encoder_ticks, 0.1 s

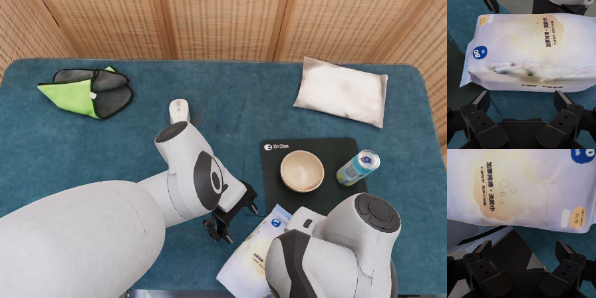R joints -17 -25 29 -172 30 132 -111, 235 -195 103, -25 14 -96, 74 -62 -28, 85. L joints -27 14 -3 -137 -50 130 95, 339 -66 86, -39 -45 -80, -76 65 1, 85. Camera 227 -11 868, 37 -1 -93, 2 -100 2
1849,1758,2377,88,2387,3549,783,85,1746,2208,2012,493,1484,3530,3131,85

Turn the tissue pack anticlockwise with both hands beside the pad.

1847,1800,2388,89,2393,3592,782,85,1743,2228,2005,495,1465,3550,3148,85
